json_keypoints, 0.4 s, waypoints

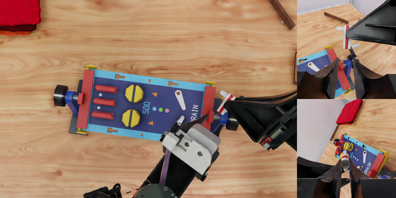R 270 -142 240, 70 71 -6, 48 -53 -70, 12. L 240 -106 207, 79 -61 -7, -60 -79 11, 26. Camera 148 -1 755, 24 0 -97, 0 -100 0
{"right": {"points": [186.0, -227.4, 247.2, 262.5, -133.6, 251.2, 277.6, -150.3, 229.1]}, "left": {"points": [145.1, -33.2, 215.6, 226.4, -124.1, 209.6, 253.7, -88.0, 204.4]}}

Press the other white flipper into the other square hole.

{"right": {"points": [183.1, -227.9, 239.6, 259.4, -134.8, 235.4, 268.6, -145.2, 221.0]}, "left": {"points": [94.5, 6.4, 222.1, 176.4, -84.3, 220.1, 203.6, -47.9, 213.9]}}
